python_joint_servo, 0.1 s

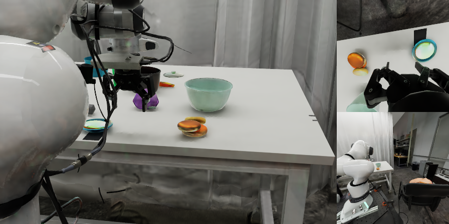R joints 62 54 18 -68 -18 120 18, 730 -218 56, 1 -2 -100, 45 89 -2, 88. Camera -411 -131 442, 93 -16 -33, -17 -99 0
arm.servo_j([1.083, 0.947, 0.312, -1.190, -0.317, 2.099, 0.312])
arm.gripper.move(0.088)

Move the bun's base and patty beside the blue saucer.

arm.servo_j([1.020, 0.889, 0.317, -1.261, -0.287, 2.095, 0.293])
